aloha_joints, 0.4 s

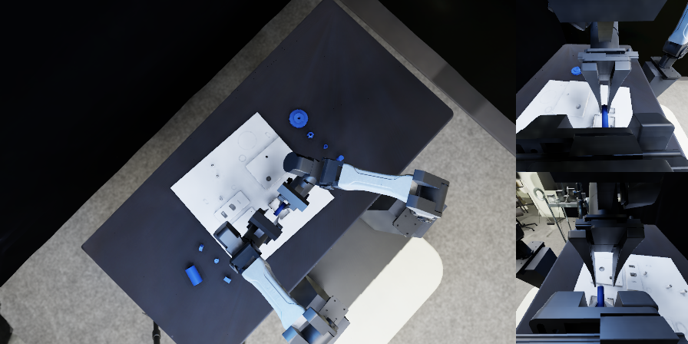R joints 25 109 75 -21 -51 -47, 347 39 98, -1 86 -51, 100 0 -1, 12. L joints -5 107 76 -47 60 77, 355 89 102, 2 -87 -50, -100 -2 0, 36. Camera 402 99 1428, 5 -6 -100, -75 -66 0
[-0.095, 1.876, 1.330, -0.825, 1.043, 1.339, 0.49, 0.440, 1.903, 1.313, -0.364, -0.897, -0.824, 0.16]

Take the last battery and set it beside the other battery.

[-0.143, 1.843, 1.285, -0.741, 1.025, 1.218, 0.49, 0.440, 1.903, 1.313, -0.364, -0.897, -0.824, 0.00]
